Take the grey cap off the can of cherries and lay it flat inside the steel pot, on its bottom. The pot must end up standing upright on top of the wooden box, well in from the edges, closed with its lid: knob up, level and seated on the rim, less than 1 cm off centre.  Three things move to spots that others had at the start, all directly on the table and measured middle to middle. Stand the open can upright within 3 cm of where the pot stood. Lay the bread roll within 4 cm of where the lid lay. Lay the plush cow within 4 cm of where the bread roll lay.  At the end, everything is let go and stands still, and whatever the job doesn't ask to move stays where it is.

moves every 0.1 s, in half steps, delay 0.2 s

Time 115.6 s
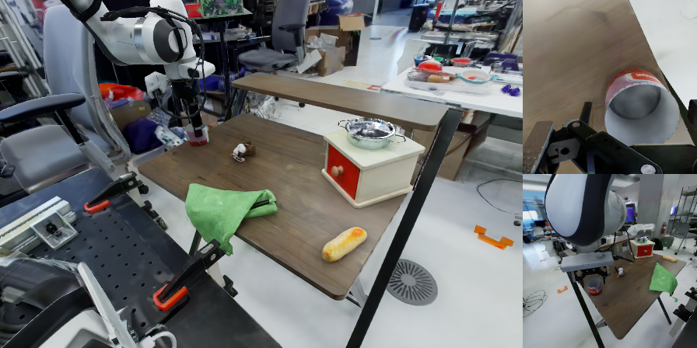C536 R440592443500600500460500592088e415458349

R499498496500500502460
R499498496500500502460
R499498496500500502460
R499498496500500502460
R499498496500500502460
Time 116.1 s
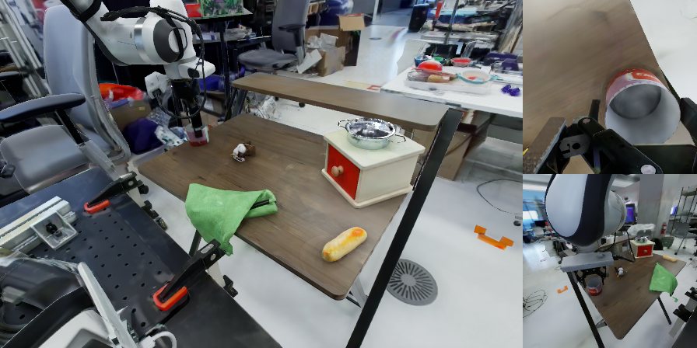C536 R440592443500600500460500592071e415458349

R499498496500500502460
R499498496500500502460
R499498496500500502460
R499498496
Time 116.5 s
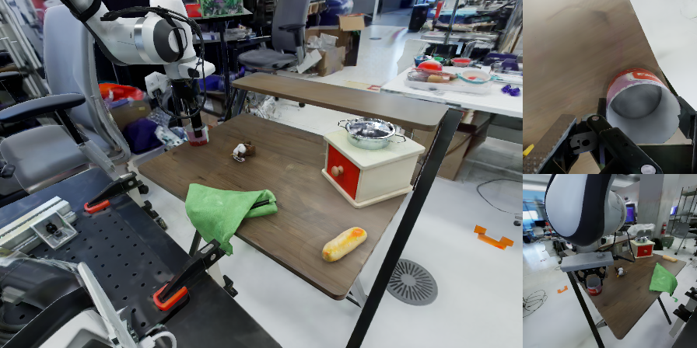C536 R440592443500600500460500592064e415458349

R497498495
R497498497
R495498497
R495478497
R495458497
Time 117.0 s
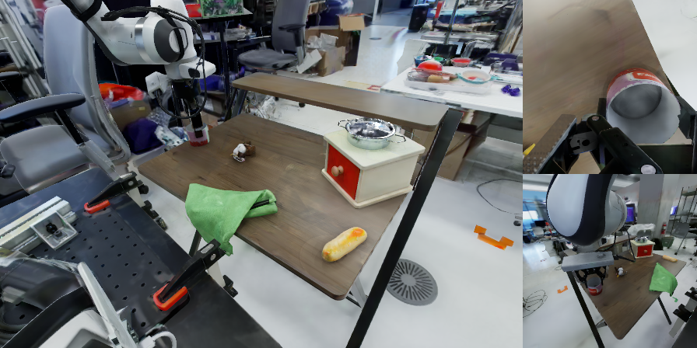C536 R440592443500600500460500592064e415458349

R496436471
R498422444
R498438416
R499458400
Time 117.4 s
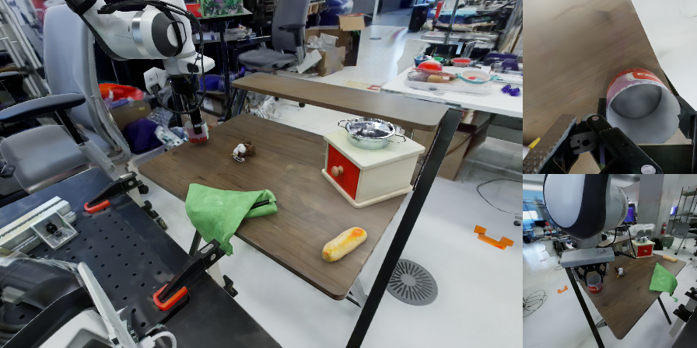C536 R440587441500600500460500592064e415454347

R499478402
R499500403
R499512412
R498514424
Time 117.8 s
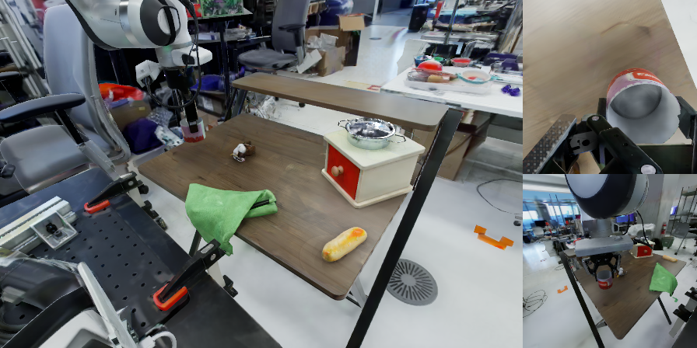C536 R441582428500600497460502592064e415442341

R500522445
R499524465
R502524482506500499490
R503518497506500499490
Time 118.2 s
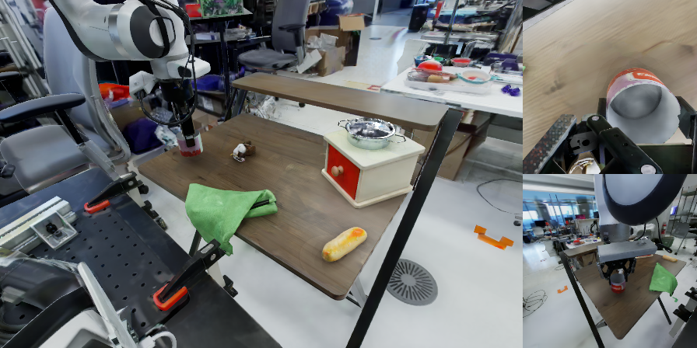C536 R441585415499600497460502592064e416438338

R505516507507500497490
R507518514507500497490
R507516516507500497490
R508520518
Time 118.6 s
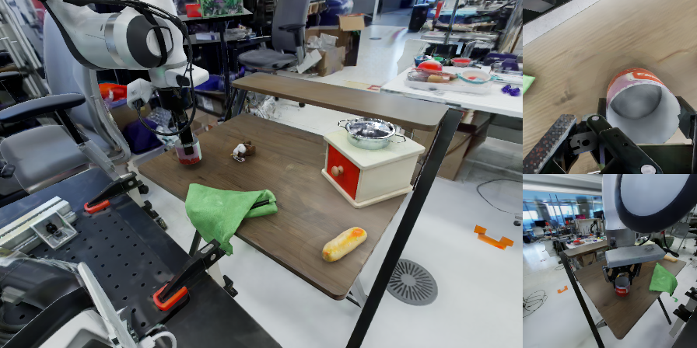C536 R441588412499600497460502592064e417437338

R508524520
R510524521
R510520521
R511516523
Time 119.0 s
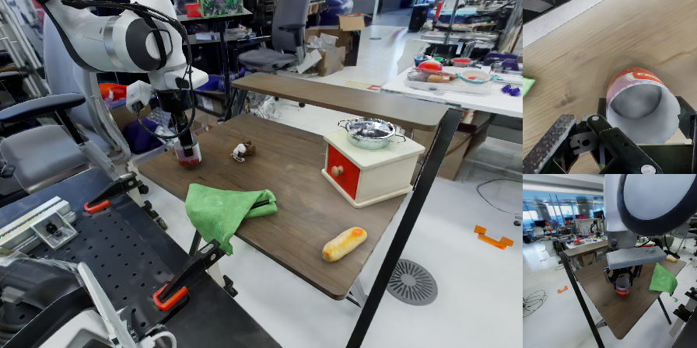C536 R440589411499600498460502592064e417438338

R511512523504500499524
R511512523505500497524
R511512523505500497524
R511512523504500499518
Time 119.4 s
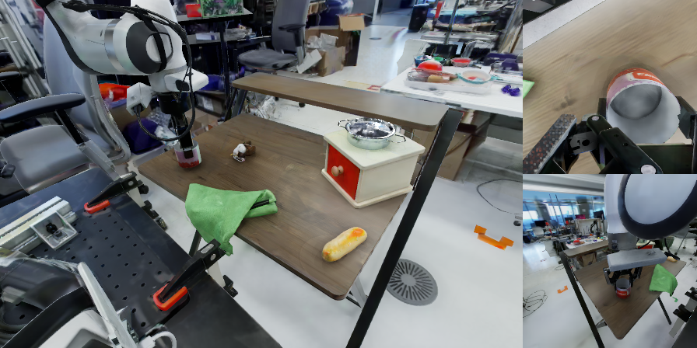C536 R440590411499600497460502592064e417438338

R508510518502500498508
R507508514
R502504509
hold
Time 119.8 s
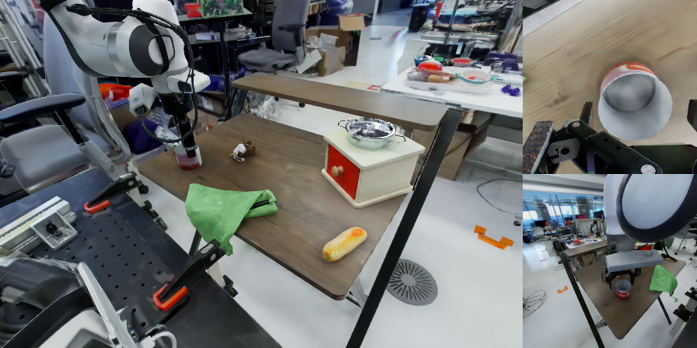C536 R441591413499600499461500592088e417440339

hold
R498496498
R498496498
R498496498
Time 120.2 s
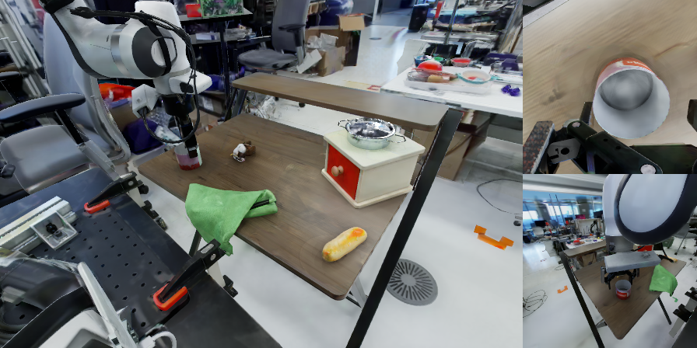C536 R442592414500600500461500592088e417441340

R496496491
R495496485
R496496483
R496496483
